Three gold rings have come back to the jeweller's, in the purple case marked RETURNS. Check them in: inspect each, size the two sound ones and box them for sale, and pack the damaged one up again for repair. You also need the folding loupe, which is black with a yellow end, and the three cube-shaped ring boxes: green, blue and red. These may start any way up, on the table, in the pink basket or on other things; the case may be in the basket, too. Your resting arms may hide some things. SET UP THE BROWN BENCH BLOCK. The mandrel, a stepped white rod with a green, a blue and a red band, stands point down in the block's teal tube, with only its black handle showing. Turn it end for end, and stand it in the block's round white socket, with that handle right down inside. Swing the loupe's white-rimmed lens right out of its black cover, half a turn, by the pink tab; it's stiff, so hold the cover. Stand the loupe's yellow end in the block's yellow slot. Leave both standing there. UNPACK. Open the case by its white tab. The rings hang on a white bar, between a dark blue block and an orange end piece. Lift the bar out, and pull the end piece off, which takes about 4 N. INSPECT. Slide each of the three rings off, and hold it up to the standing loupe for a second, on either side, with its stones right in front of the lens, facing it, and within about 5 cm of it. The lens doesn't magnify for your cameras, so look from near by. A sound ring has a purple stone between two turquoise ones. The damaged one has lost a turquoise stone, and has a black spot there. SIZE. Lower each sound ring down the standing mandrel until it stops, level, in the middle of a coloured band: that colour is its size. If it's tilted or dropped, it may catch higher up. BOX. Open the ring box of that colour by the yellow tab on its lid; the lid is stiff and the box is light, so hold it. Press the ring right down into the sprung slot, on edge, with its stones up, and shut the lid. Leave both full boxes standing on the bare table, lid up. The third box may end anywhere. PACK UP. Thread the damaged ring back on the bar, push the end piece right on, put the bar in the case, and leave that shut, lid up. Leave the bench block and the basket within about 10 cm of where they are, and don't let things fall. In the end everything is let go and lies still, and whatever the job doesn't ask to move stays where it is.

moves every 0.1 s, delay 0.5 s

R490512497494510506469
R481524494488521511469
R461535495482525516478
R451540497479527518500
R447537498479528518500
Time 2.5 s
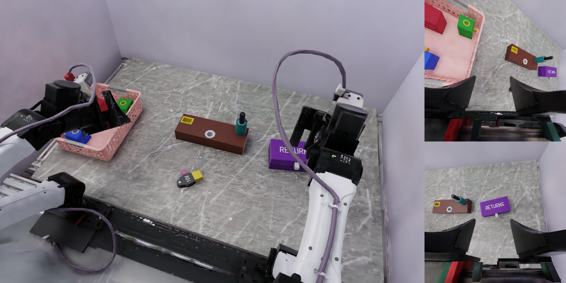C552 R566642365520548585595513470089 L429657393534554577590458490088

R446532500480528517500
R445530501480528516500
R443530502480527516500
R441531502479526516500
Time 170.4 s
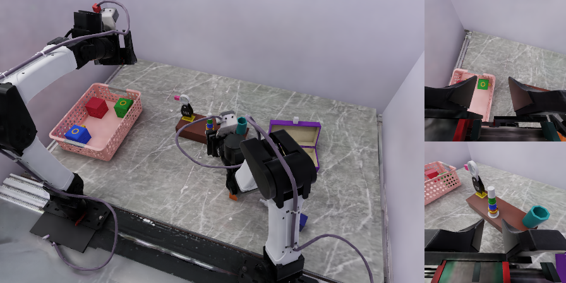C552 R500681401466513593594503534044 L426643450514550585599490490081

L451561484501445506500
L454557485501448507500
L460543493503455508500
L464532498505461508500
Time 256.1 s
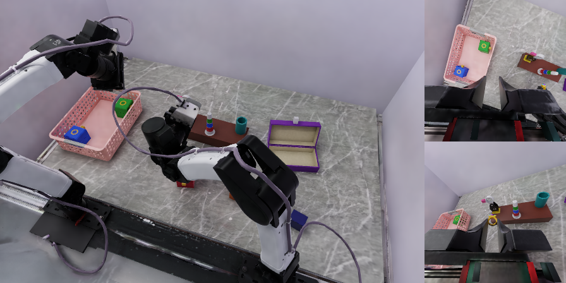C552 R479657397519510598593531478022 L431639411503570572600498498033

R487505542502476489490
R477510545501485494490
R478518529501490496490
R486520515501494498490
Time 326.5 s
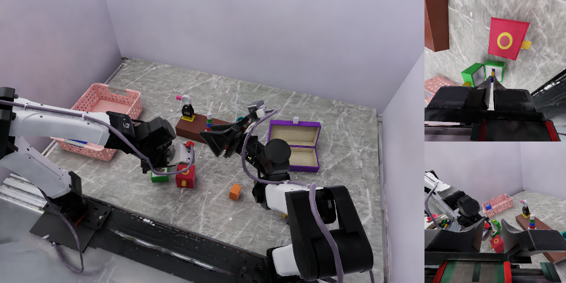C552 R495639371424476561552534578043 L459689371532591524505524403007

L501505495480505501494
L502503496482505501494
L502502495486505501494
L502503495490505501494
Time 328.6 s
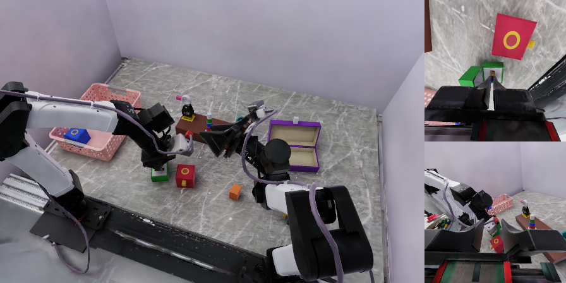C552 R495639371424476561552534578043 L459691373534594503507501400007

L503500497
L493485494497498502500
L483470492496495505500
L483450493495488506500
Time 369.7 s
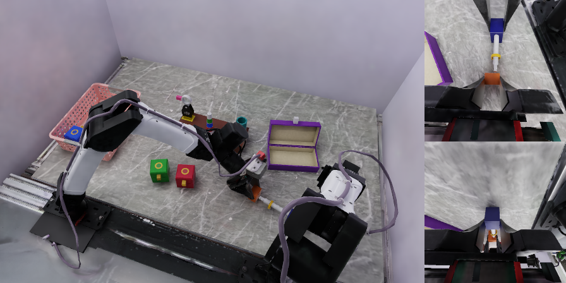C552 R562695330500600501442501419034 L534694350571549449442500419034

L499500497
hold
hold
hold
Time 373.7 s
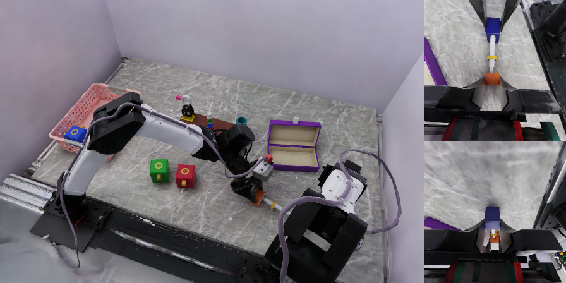C552 R564695330503600500441502419034 L536694347568552448442495419034

R494501501 L500502504502499497490
R495501501 L500502504502499497490
R495501501 L500502504502499497490
R495501501 L500502504502499498490
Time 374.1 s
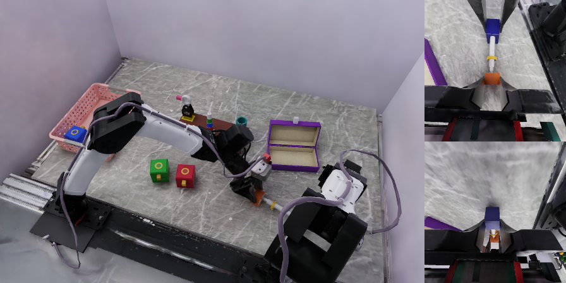C552 R564695330503600500441502419034 L536694347568550447440496420034

R495501500 L500502505502498498490
R495501500 L500502505
R495501500 L499502504
R495501500 L500502505502498500490
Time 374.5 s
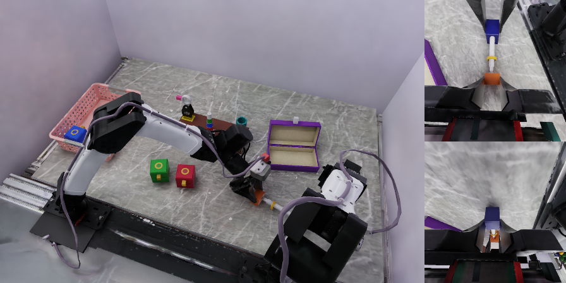C552 R564695330503600500441502419034 L536694347569549446440496420034

R495501500 L500503505502498500490
R495501499 L500502505503497500490
R495501499 L501503506503497501490
R495501499 L502505506504496501490
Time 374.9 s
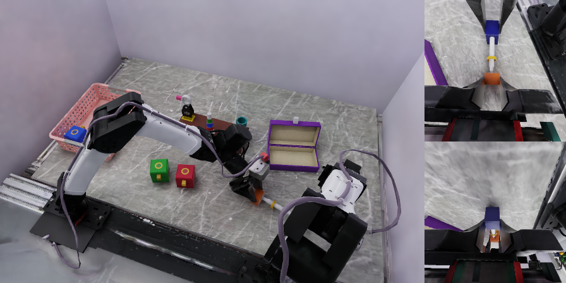C552 R564695330503600501441502419034 L536694347569547445439497421034

R495501499 L504504505503496501490
R495501499 L505503504503497501490
R495501499 L505503502503497501490
R495501499 L505502499502497501490
R495501499 L504502498502497501490
R495501499 L507503498502497501490
R495501499 L509503498502497501490
R495501499 L512503496502497501490
R495501499 L514502494502497501490
R495501499 L515502494502497501490
R495501499 L516502492503498500490
R495501499 L519502490503498499490
R495501499 L518502490503499498490
R495501499 L520502488504499497490
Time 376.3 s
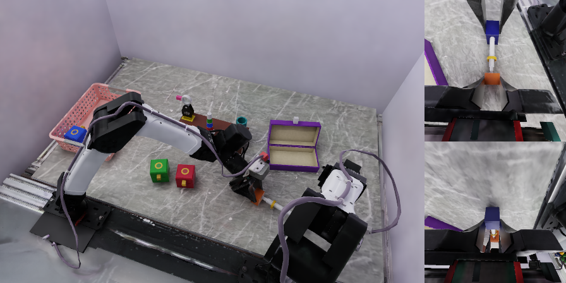C552 R564695330503600501441502420034 L536694348569547446440497420034

R495501500 L521502487504499496490
R495501500 L521502487504499496490
R495501499 L521502487504499495490
R495501500 L500500500500500500490
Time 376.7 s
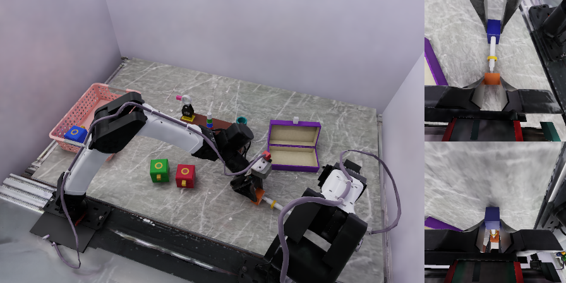C552 R564695330503600500440502420034 L537694348568549446441494420034

R495501500
R495501500
R495501500 L501501498
R495501499 L500502501502501498490
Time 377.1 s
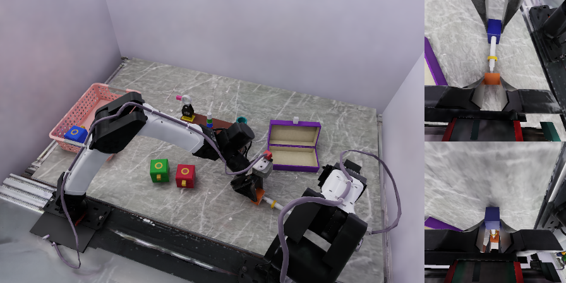C552 R564695330503600500439502420034 L537694348568549446442492419034

R495501500 L500502504504501495490
R495501500 L500503506505502494490
R495501500 L500503505505501495490
R495501499 L500503505505500497490
R495501499 L500503505504499498490
R495501499 L500503505504498498490
R495501499 L500503505504498499490
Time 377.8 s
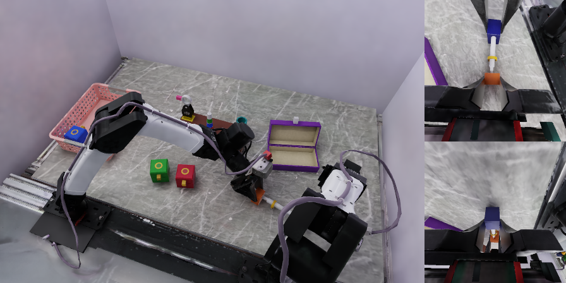C552 R564695330503600500439502420034 L537694348568549445440493420034

R495501499 L500503505504498499490
R495501499 L501503505504497500490
R495501499 L501503505504497500490
R495501499 L502504505504496500490
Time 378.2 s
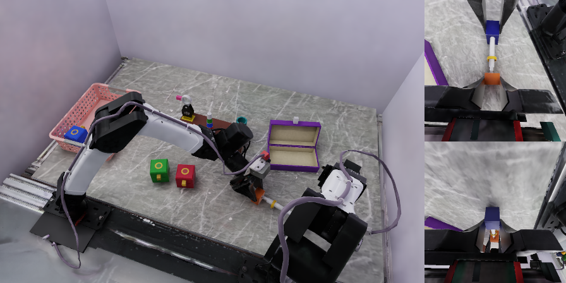C552 R564695330503600501440502420034 L537694348568547444438496421034

R495501499 L503505505505496500490
R495501499 L505504503504496500490
R495501499 L506504502503497500490
R495501499 L506503499503497500490
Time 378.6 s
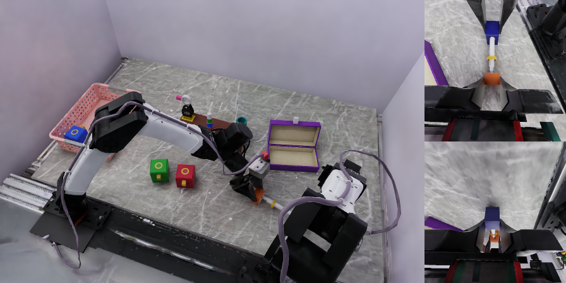C552 R564695330503600501440502420034 L537694348568547444438497422034

R495501499 L505503497502498500490
R495501499 L505503495502498500490
R495501499 L507503495502498501490
R495501499 L510503495502497501490
R495501499 L512503493502497501490
R495501499 L515503492502497500490
R495501499 L515503491503498500490
R495501499 L517503489503498499490
R495501499 L520502487503499499490
R495501499 L519502488503499498490
R495501499500498502490 L521502486503499497490
R495501499500497502490 L522502485504500496490
R495501499500497502490 L522502485504500495490
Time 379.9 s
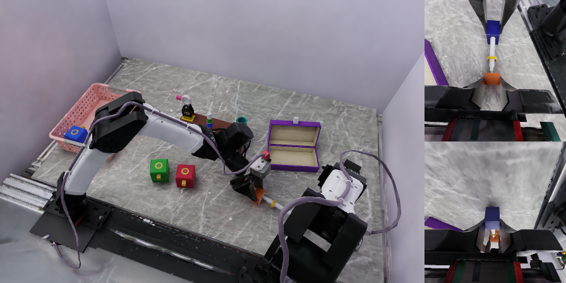C552 R564695330503600501439502421034 L537694348568548445439495421034

R495501499500497502490 L522502485504500495490
R495501499500497502490 L521502485505500494490
R495501499500497502490 L521502485505500494490
R495501499500497502490 L521502485505501494490
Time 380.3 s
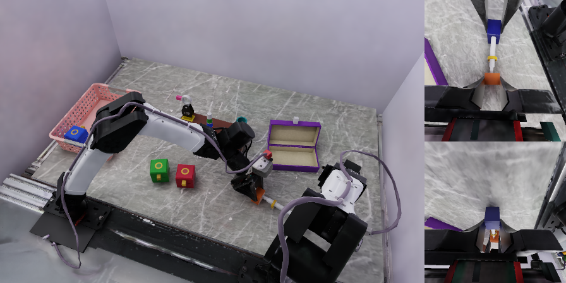C552 R564695330503600501439502421034 L537694348568549445440492420034

R495501499500497502490 L521502485505501494490
R495501499500497502490 L521502485505501494490
R495501499500497502490 L521502485505501494490
R495501499500497502490 L517502489505501494490
R495501499500497502490 L514503492505501494490
R495501499500497502490 L511503495505501494490
R495501499500497502490 L509503497505501494490
R495501499500497502490 L507503499505501494490
R494501499500497502490 L505503500505501494490
R495501499500497502490 L503503502505501494490
R495501499500497502490 L501503504505500495490
R495501499500497502490 L501504504505500496490
R495501499500497502490 L501503504504499497490
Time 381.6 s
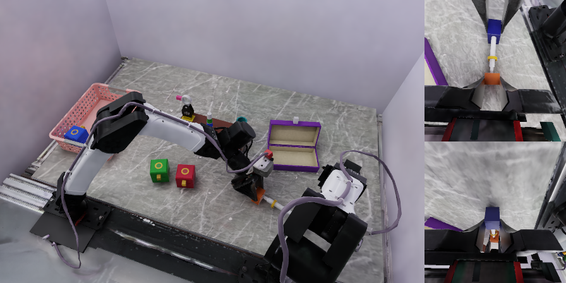C552 R564695330503600501439502421034 L537694348567549445440492420034

R495501499500497502490 L501504504504499498490
R495501499500498502490 L501503504504498498490
R495501499500498502490 L501504504504498498490
R495501499500498502490 L501503504504498499490
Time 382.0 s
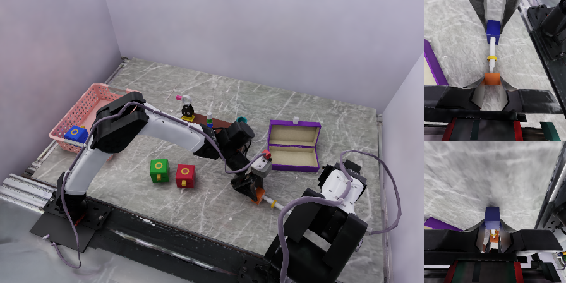C552 R564695330503600501439502421034 L537694348568547444438494421034

R495501499500498502490 L501504504504498499490
R495501499 L502504504504498499490
R495501499 L502504504504498499490
R495501499500498502490 L503504504505497499490
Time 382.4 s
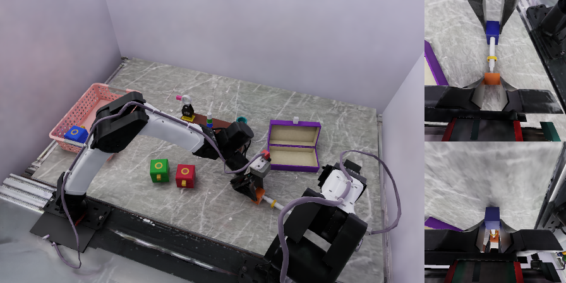C552 R564695330503600501439502421034 L537694348568547443438495422034

R495501499500498502490 L505505503505496498490
R495501499 L506504502504497498490
R495501499500498502490 L507504501503497499490
R495501499500498502490 L506503498503498499490
R495501499 L506503495502498499490
R495501499500498502490 L505503495502498499490
R495501499500498502490 L508503494502498499490
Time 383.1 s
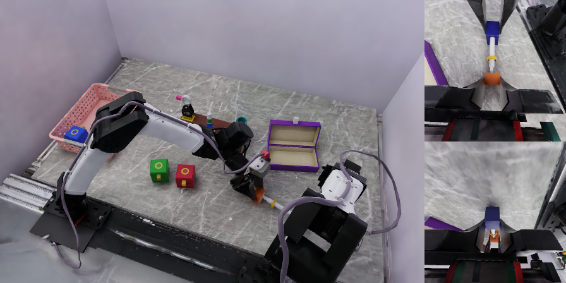C552 R564695330503600501439502421034 L537694348568546443438496422034

R495501499 L510503494502498500490
R495501499500498502490 L513503493503498499490
R495501499500498502490 L515503491503498499490
R495501499500498502490 L516503491503498499490
R495501499500497502490 L518503489503498499490
R495501499500497502490 L520502487503498498490
R495501499500497502490 L520502487503499498490
R495501499500497502490 L521502486503499497490
R494501499500497502490 L523502484504500496490
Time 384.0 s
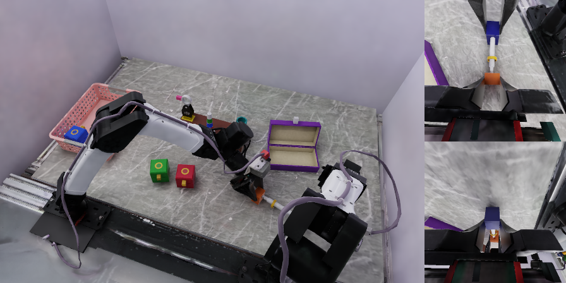C552 R564695330503600501439502421034 L537694349568547443438495422034

R494501499500497502490 L522502485504500495490
R494501498500497502490 L522502485504500494490
R494501498500497502490 L522502484505501494490
R494501498500497502490 L522502484505501494490
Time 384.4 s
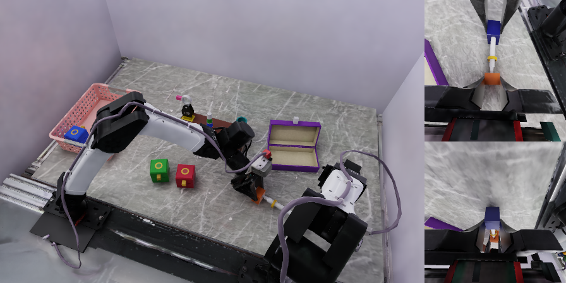C552 R564695330503600501439503421034 L537694349568548444439493421034

R494501498500497502490 L522502484505501494490
R494501498500497502490 L522502484505501493490
R494501498500497502490 L522502484505501493490
R494501498500497502490 L522502484505501493490
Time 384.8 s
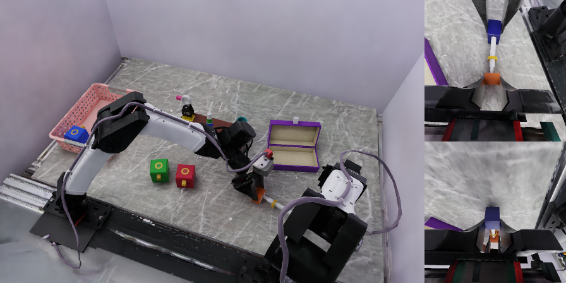C552 R565695330503600501439503421034 L537694349567548444440491421034

R494501498500497502490 L517502488505501493490
R494501498500497502490 L514502492505501494490
R494501498500497502490 L511503494506501494490
R494501498500497502490 L509503495506501494490
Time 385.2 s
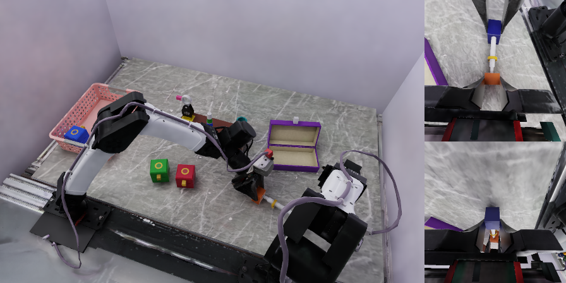C552 R565695330503600501439503421034 L537694349567549444440491421034

R494501498500497502490 L507503497506501494490
R494501498500497502490 L505503499506501495490
R494501498500497502490 L503503501506501495490
R493501498500497502490 L501503503506500496490
R493501498500497502490 L501503503505500496490
R494501498500497502490 L501503502504499497490
R494501498500497502490 L501503502504499498490
R494501498500497502490 L501503502504499499490
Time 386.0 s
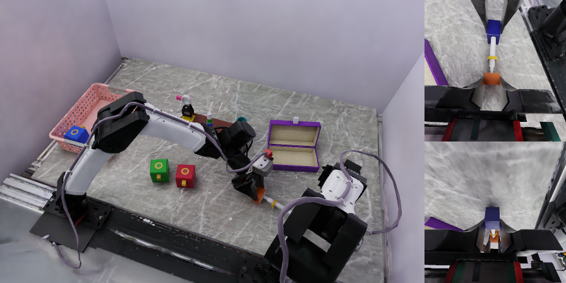C552 R565695330504600501439503421034 L537694349567548444439492421034

R494501498500497502490 L501503502504498499490
R494501498500497502490 L501503502504498499490
R494501498500497502490 L501503502504498499490
R494501498500497502490 L501503502504498499490
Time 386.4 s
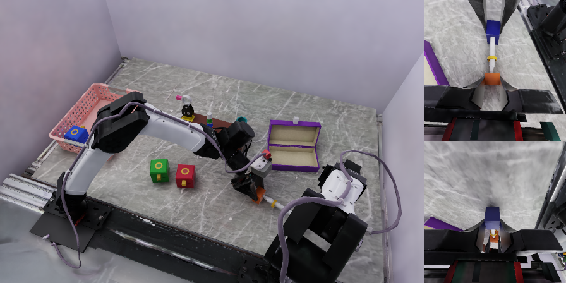C552 R565695330503600501439503421034 L537694349567547443438495422034

R494501498500497502490 L501503502504498499490
R494501498500497502490 L503504502504498499490
R494501498500497502490 L504505502505497498490
R494501498500497502490 L505504501504498498490
R494501498500497502490 L506504500504498499490
R494501498500497502490 L506503498503498499490
R494501498500497502490 L505503495503498499490
R494501498500497502490 L505503494503498499490
R494501498500497502490 L508503494503498499490
R494501498500497502490 L510503494503498499490
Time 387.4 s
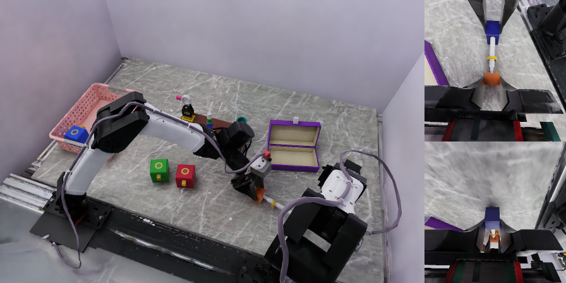C552 R565695330503600501439503421034 L537694349568547443438496422034

R494501498500497502490 L513503493503498499490
R494501498500497502490 L515503491503498499490
R494501498500497502490 L516503491503498499490
R494501498500497502490 L518503489503498499490
R494501498500497502490 L520502487503499498490
R493501498500497503490 L520502487503499498490
R493501498500497503490 L521502486504500497490
R493501498499497503490 L522502484504500496490
R493501498499497503490 L522502484504500495490
R493501498499497503490 L522502484505500494490
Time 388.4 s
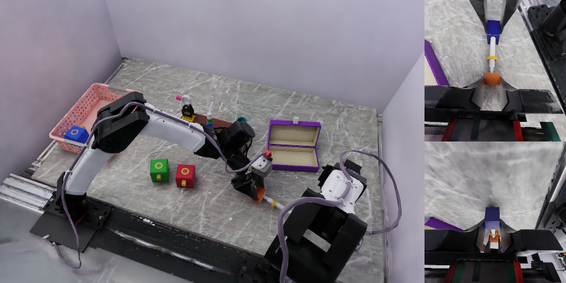C552 R565695330504600501439503421034 L537694349567548444439494421034

R493501498499497503490 L522502484505500494490
R493501498499497503490 L522502484505500494490
R493501498499497503490 L522502485505501494490
R492501498499497503490 L522502484505501494490
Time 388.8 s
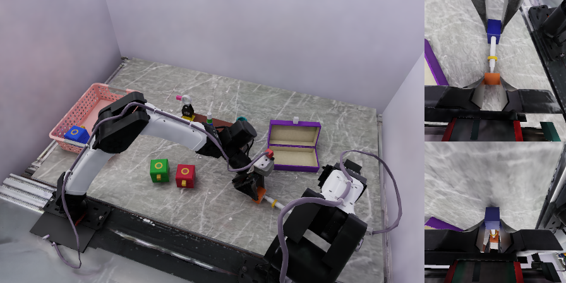C552 R565695331504600501439503421034 L538694349567549444439492421034

R492501498499497503490 L522502484505501494490
R492501498499497503490 L522502484505501493490
R493501498499497503490 L522502484505501493490
R492501498499497503490 L517502489505501493490
R492501498499497503490 L514502492505501493490
R492501498499497503490 L511502494506501493490
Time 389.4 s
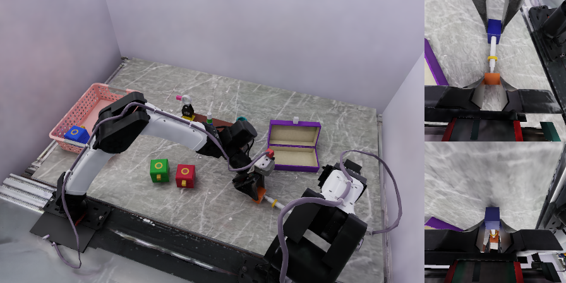C552 R565695331504600501439503421034 L538694349566549444440491421034

R492501498499497503490 L509503496506501493490
R492501498499497503490 L507503497506501493490
R492501498500497503490 L505503499505500494490
R492501498499497503490 L503503501505500495490
R492501498499497503490 L500503503505500496490
R492501498499497503490 L500503503505499496490
R492501498499497503490 L501503502505499497490
R493501498499497503490 L501503502504498498490
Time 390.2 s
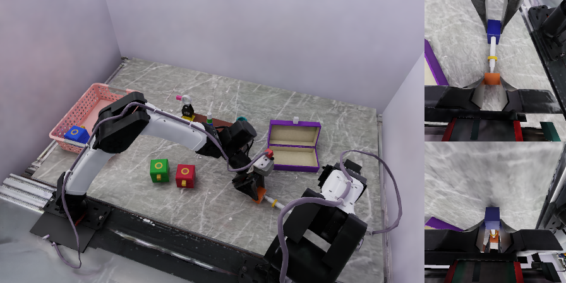C552 R565695331504600501439503421034 L538694349567548443439492421034

R493501498499497503490 L501503502504498499490
R493501498500497503490 L501503503504498499490
R493501498499497503490 L501503502504498499490
R493501498499497503490 L501503502504498499490
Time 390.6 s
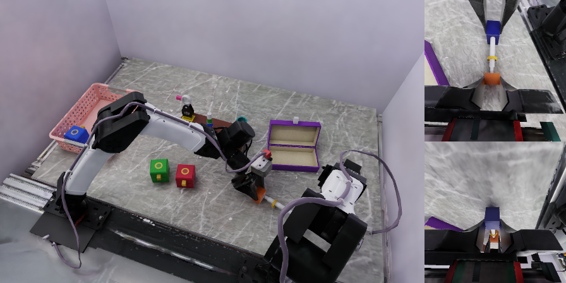C552 R565695331504600501439503421034 L538694349568547443438495422034

R493501498499497503490 L501503502504498499490
R493501498499497503490 L501503503504498499490
R493501498499497503490 L502504502505497499490
R493501498499497503490 L504505502506497500490
R493501498499497503490 L505504501505497500490
R493501498499497503490 L507503500504498500490
R493501498499497503490 L506503497504498500490
R493501498499497503490 L505503495503498500490
R493501498499497503490 L505502494503498500490
R493501498499497503490 L508503494503498500490
R493501498499497503490 L510503494503498500490
R493501498499497503490 L513503492503498500490
R493501498499497503490 L515503491503497500490
R493501498499497503490 L516503490503498500490
R493501498499497503490 L518502489503498499490
R493501498499497503490 L520502487504499498490
R493501498500497503490 L520502487504499498490
R492501498500497503490 L521502485504499497490
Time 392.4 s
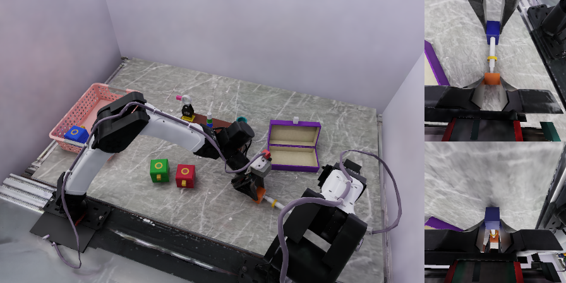C552 R565695331504600501439503421034 L538694349568547443438496422034

R492501498499497503490 L522502484504500496490
R492501498499497503490 L522502484504500495490
R492501497499497503490 L522502484504500495490
R492501497500497504490 L522502484505500494490
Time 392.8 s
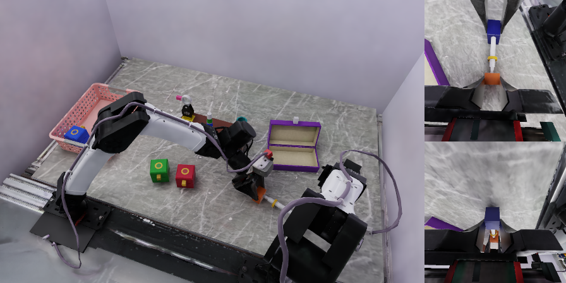C552 R565695331504600501439504421034 L538694349567549444439494421034

R492501498500497504490 L522502484505500494490
R492501498499497504490 L522502484505500494490
R491501498499497504490 L522502484505501494490
R491501498500497504490 L521502484505501494490
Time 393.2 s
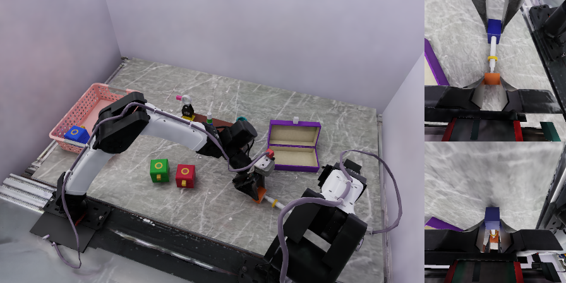C552 R565695331505600501439504421034 L538694349567549444440492421034

R491501498500497504490 L521502484505501494490
R492501498499497504490 L515502487505501494490
R491501498499497504490 L509501490505500494490
R492501498500497504490 L505501491505500494490
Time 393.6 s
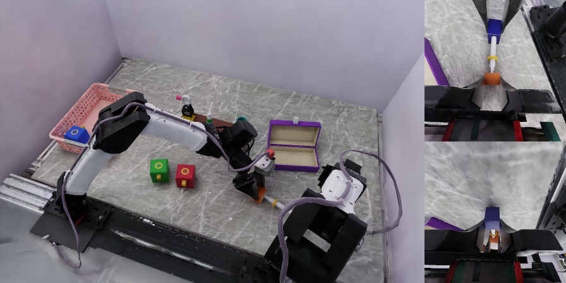C552 R565695331505600501439504421034 L538694349567550444440492421034

R492501498500497504490 L503501491505500494490
R491501498499497504490 L500501492504500495490
R491501498499497504490 L498502493504500497490
R492501498499497504490 L495502494504500498490
R492501497499497504490 L493502495504499499490
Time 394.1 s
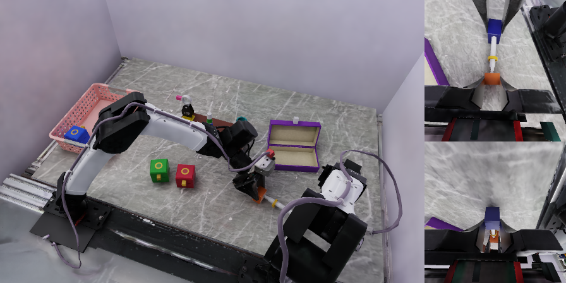C552 R565695331505600501439504421034 L538694349567549444440492420034

R492501497499497504490 L490502496503499500490
R492501497499498503490 L489502496502498502490
R498501496 L490502496502498503490
R501500495 L492502498501498504490
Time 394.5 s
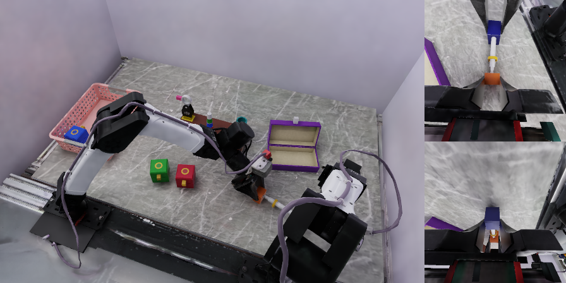C552 R565695331505600501439504421034 L538694349569547445439496421034

R502500495 L492502498501498504490
R502500495 L492503498501498504490
R502500495 L492503498501498504490
R502500495 L493503499501498504490
